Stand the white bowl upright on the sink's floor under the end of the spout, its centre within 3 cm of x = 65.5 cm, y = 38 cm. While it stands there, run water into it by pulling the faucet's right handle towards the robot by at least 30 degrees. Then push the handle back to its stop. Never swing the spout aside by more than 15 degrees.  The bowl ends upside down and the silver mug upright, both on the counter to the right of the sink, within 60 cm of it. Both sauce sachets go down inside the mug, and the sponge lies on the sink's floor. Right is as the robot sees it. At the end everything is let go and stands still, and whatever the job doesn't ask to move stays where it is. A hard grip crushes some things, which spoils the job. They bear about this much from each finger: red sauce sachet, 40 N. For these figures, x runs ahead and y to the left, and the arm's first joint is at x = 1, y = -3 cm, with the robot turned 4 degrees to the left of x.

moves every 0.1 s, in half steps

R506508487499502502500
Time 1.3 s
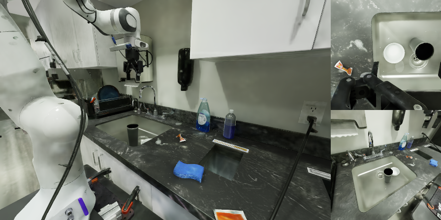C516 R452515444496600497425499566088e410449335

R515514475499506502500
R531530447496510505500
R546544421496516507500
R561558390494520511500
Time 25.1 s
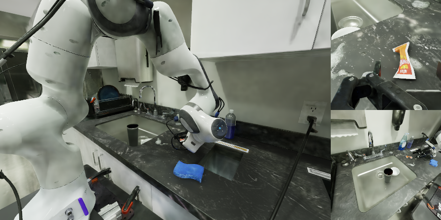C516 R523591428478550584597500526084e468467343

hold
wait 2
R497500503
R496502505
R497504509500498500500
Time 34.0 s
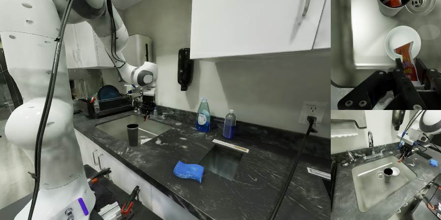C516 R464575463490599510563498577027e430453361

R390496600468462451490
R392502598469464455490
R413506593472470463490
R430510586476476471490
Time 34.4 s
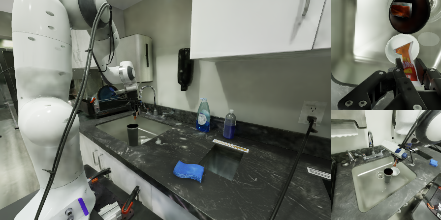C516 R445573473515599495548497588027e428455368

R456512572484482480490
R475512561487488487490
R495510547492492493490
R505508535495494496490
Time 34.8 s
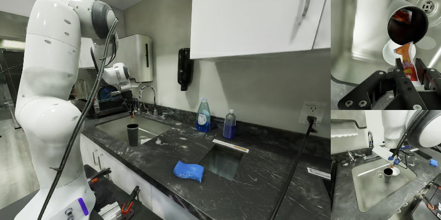C516 R440574478523597490542500591027e430459375

R509506530
R508504526
R507504523
R505504523
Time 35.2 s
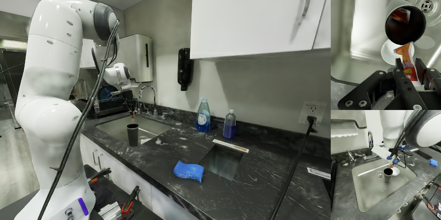C516 R441574479523597490542500591027e430459377

R504506520
R501506515
R501504509
hold
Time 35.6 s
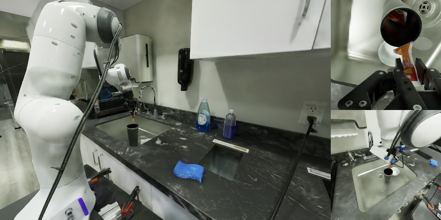C516 R441575481524597489541500591027e431461379

hold
R501496496
R499496496
R499496496
R499496496
R501496496
R501496496
R501496496
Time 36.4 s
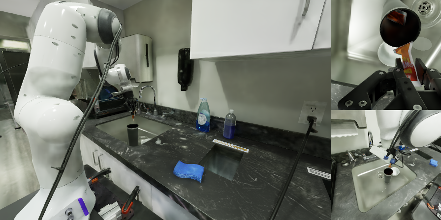C516 R441575482524597489541500591027e431461379

R501496496
R501498496
R499500496
R499500496
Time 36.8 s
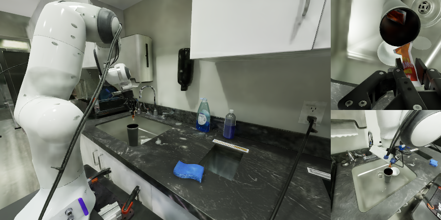C516 R441575482524597489541500591027e431461379

R499502496
R499502496
R499502496
R499502496
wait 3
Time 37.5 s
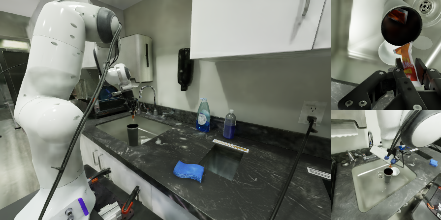C516 R441575481524596489541500591027e431461379

hold
R497512501
R498524499
R496546499
R495566502
R492582510
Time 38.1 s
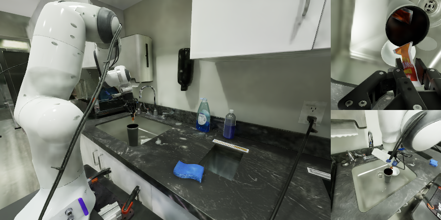C516 R441579478524596488540502592027e432461380

R491594514
R489592520
R487586521
R485576525504504499490
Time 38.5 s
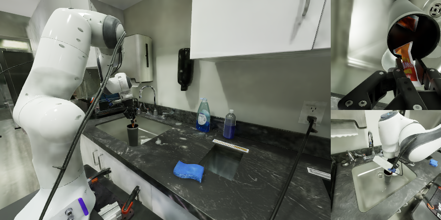C516 R440591478523596487540503592027e434465384

R485570525506504500490
R486566527506504500490
R486564527506502500490
R487560525
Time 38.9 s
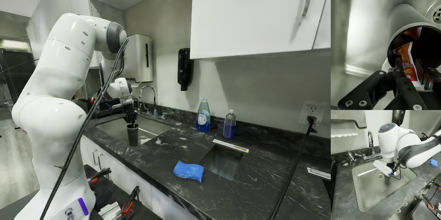C516 R439598478523596487540503592026e435468387

R486556527
R489548526
R491542526
R493532527505504498490
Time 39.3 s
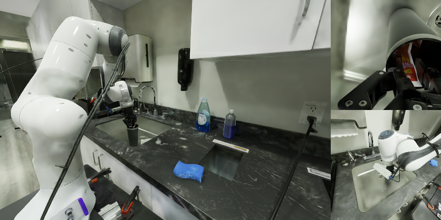C516 R438604478523597487540503592026e436470390

R493524527505504498490
R493518527505502498514
R493516525504502499512
R495516526504502499512
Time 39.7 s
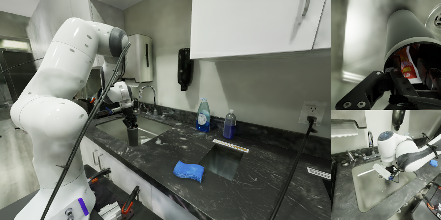C516 R438604479524596488540502592033e436471391

R497516522504502499505
R497514516
R497508509
R499500504
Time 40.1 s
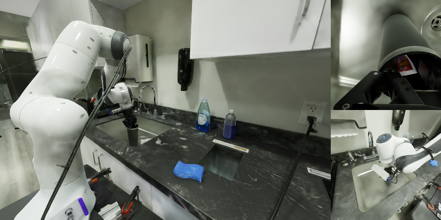C516 R438607481524597489541500591038e436473393

R499496502
R501496498
R501496498
R501496496
R501496496
R501496496
R501496496
R501496496
R501496496
R501496496
R501496496
R499498496
R499498496
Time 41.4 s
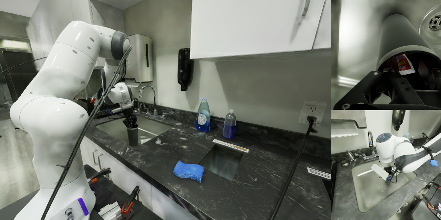C516 R438606482524597490541500591038e436473393

R499500496
R499500496
R499500496
R499500496
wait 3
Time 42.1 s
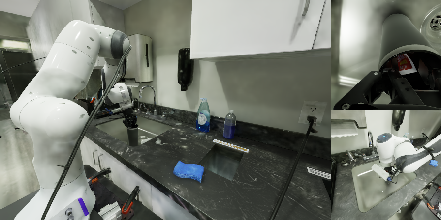C516 R438606481524597489541500591038e436472392

hold
R499490502
R499480502
R498456499
R498436495499500504500
R491420482501498511505
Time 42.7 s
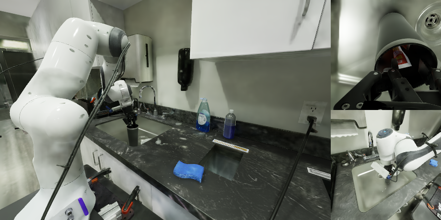C516 R438601483523597492541498591039e435470390

R487410470500494517505
R484418454502490524508
R482428447505488529500
R480454447509486530506
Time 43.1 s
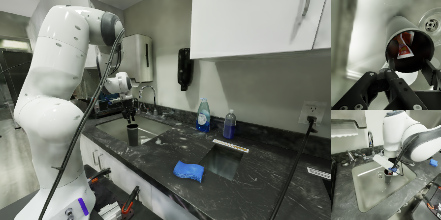C516 R436590480514599494539500592047e433463381

R480476449509486529500
R482490460507488523500
R483498471507492517500
R484498486504494512500
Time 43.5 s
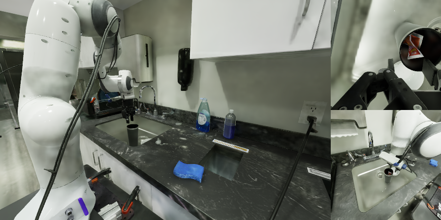C516 R435587473502600498535501594049e432458373

R485498495504496508500
R487496500502496505500
R489496502501496504500
R488494504501496504500
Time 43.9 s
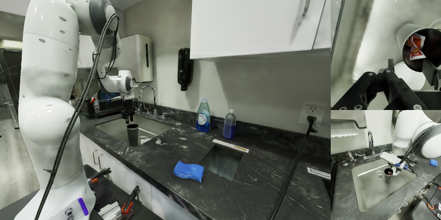C516 R434587472501600499534500594049e432457372

R490494505501496504500
R492496506
R497498503
R497498503
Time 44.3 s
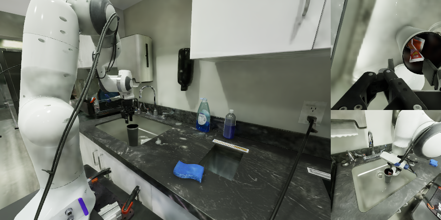C516 R433587472500600500533500594049e432457372

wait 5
R502510501
R502520501
R501540498
R501560498
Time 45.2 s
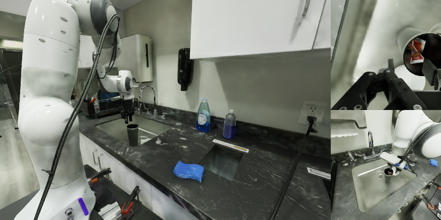C516 R433587472499600499533501594049e432458372

R503578499
R505590498
R502584501
R499572502
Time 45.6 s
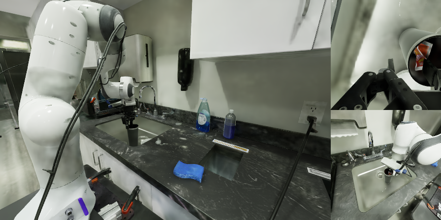C516 R433598471498600499532502595049e436461377

R499554504
R499540504
R501526504
R501518504
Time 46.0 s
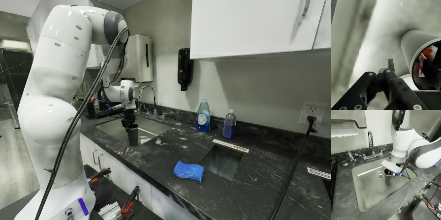C516 R433602471497600499532502595049e438463380

R502514505
R502514505
R502514505501502496460
R501512504501502496460
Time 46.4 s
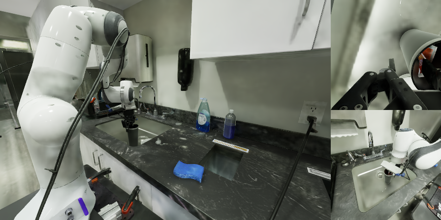C516 R433603471499600499532501595042e438464380

R499510502501502498460
R499506502500502500463
R501502503500500500473
R501498503500500500483
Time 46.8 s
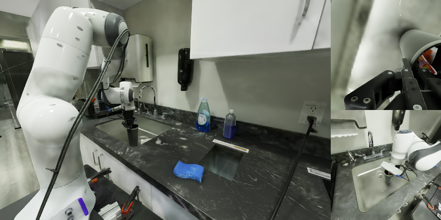C516 R433604472499600500533501594007e438464381

R501498503500500500493
R501500498498500499495
R501500498498500499495
R501500498498500499495
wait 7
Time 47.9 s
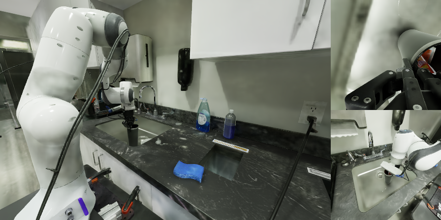C516 R433604472499600500533500594006e438464381

hold
hold
hold
hold
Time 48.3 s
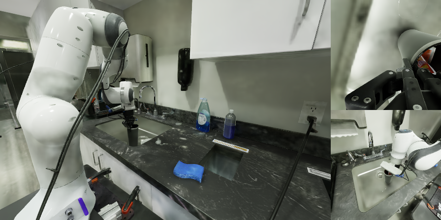C516 R433604472500600499533501594006e438464381

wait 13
R502488494
R503474491500498500495
R508444482500494500495
R512412477502492501495
R516370472506488502495
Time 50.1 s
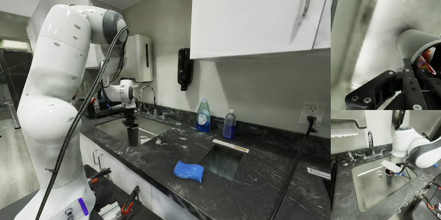C516 R434600469499600496532504595006e436462378

R522336467508484501495
R525316458510482497495
R528312448510480495495
R533320435510480495495
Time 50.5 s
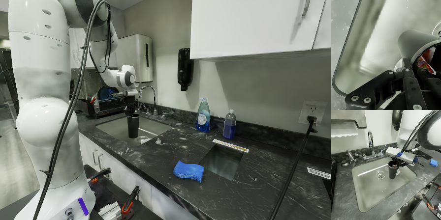C516 R438577464497600496526505597006e425453364

R538332426512480496495
R550360409512478496495
R561382396512478496495
R571414380512478496495
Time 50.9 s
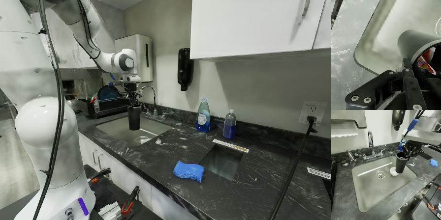C516 R446558451498600496517504598006e410449348

R576436372512480496495
R580460365513480498495
R579472362513480498495
R580482360513480498495
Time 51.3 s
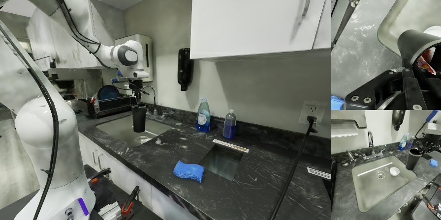C516 R459554430498600496509504599006e400450335

R579486362514480496495
R578488364514480496495
R582490365515480494495
R584494366513478494495
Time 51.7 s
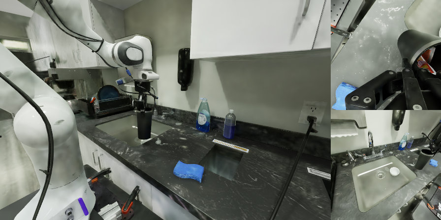C516 R469554411496600498503502600006e394452327

R585496369511478493495
R576510382509480492495
R572520396510482491495
R558534425510484491495
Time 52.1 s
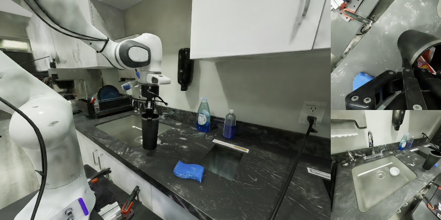C516 R479557390495600499496501600006e391454322

R552544448510486489495
R541546474510490489495
R535546491508492488495
R533534503508492488495
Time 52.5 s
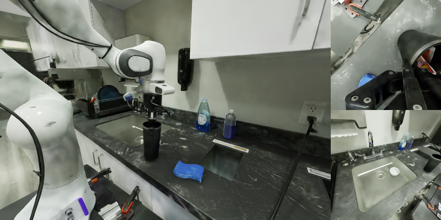C516 R482565382494600500493499600006e392453323

R531524508506492487495
R531512508506494487495
R500500500500500500495
hold
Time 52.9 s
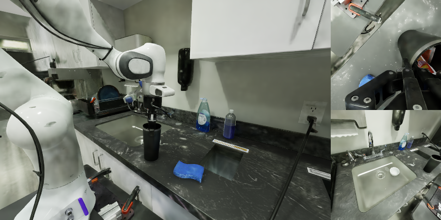C516 R482567382494600500493499600006e393453323

hold
hold
hold
hold
R498500499501500498525
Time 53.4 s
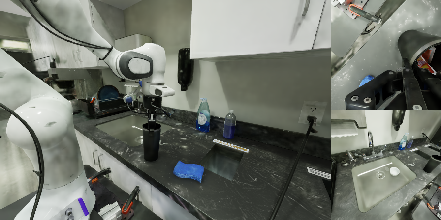C516 R482567382493600500493500600006e393453323

R498502499503500497526
R497502497504500495525
R498500499507500492515
R500498500508500488506
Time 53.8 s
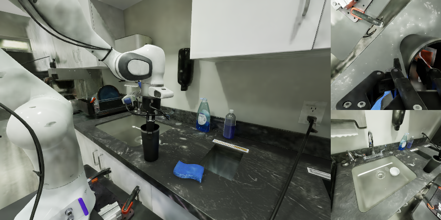C516 R480568380492600499493500600031e392453323

R500496500512500485500
R504496501512500485500
R508496503512500483500
R511494506512500485500
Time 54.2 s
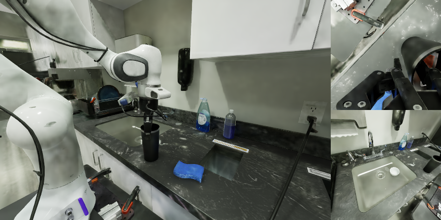C516 R478568379494600500493500600031e389455321

R514494507511500487500
R516494510508500488500
R518496510508500488500
R520496511508500488500
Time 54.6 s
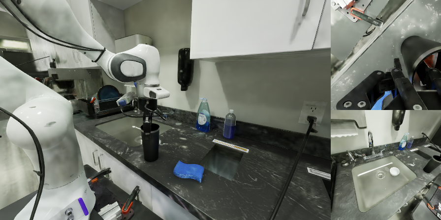C516 R478568379496600502494498600031e387456319

R514496509508500490500
R509496505504498493500
R505498504
hold
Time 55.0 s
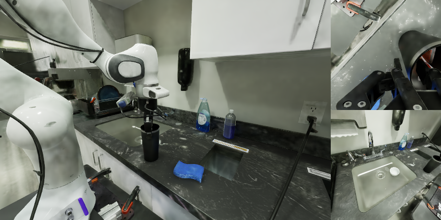C516 R480568380500600504494496600031e386457319

hold
hold
hold
R500486500
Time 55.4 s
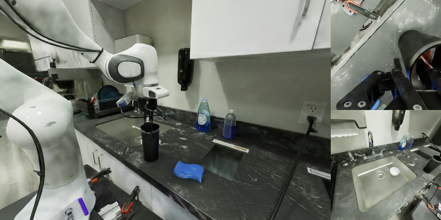C516 R480568380500600504493496600031e385457319

R500474500
R510446497499500502505
R517422493499502502505
R537408483499502504517
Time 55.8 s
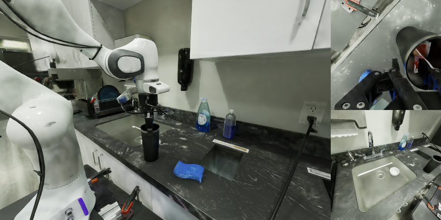C516 R482562381502600506493494600037e384458318

R557404471497502503513
R583432456494504504530
R603460447494508504520
R617508443491512508532
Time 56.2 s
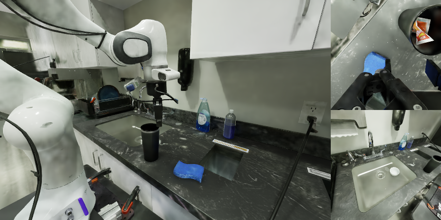C516 R492552376504600508496492600061e386457319

R625542444490518509524
R629584449489524509522
R628614453489530509513
R616634457487532508506
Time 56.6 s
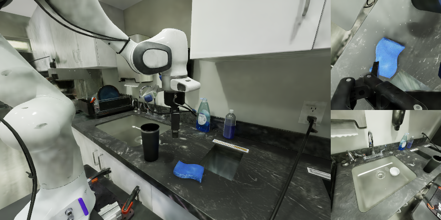C516 R506560370503600507506493600088e399451327

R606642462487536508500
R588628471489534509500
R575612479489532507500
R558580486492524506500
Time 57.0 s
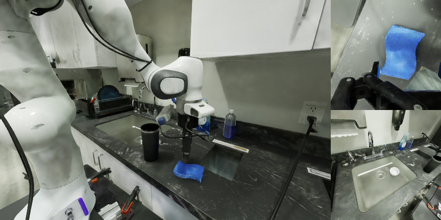C516 R518579364501600503521497598088e422448337

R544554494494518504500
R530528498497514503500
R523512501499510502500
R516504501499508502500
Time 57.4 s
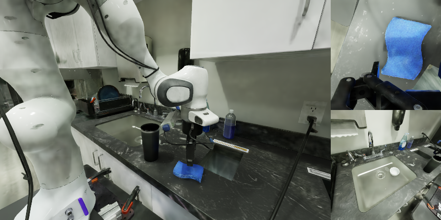C516 R522586363500600500526500597088e430449340

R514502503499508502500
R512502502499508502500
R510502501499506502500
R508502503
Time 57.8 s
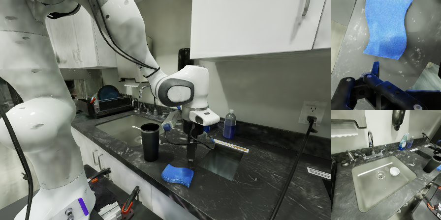C516 R523586363501600500527499596088e431450341

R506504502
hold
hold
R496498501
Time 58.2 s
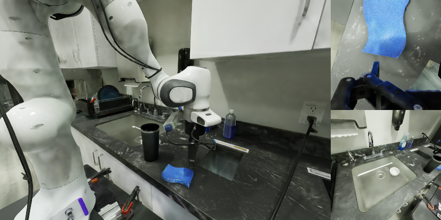C516 R524587363500600500529500596088e432450341

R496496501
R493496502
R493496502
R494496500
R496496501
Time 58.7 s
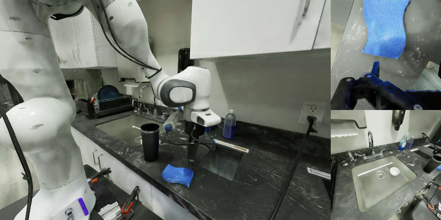C516 R524587363500600500528500596088e432450341

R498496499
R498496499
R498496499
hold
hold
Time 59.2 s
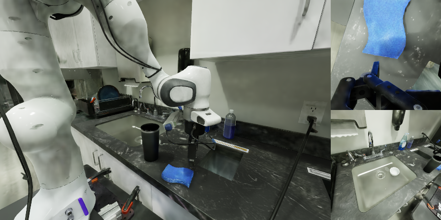C516 R524586363500600500528500596088e432450341

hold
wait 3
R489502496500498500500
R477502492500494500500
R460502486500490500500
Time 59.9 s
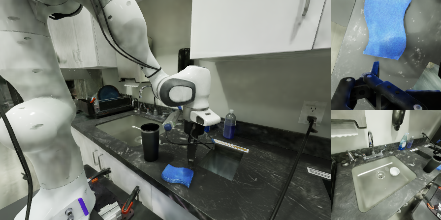C516 R523586363499600500528500596088e431450341

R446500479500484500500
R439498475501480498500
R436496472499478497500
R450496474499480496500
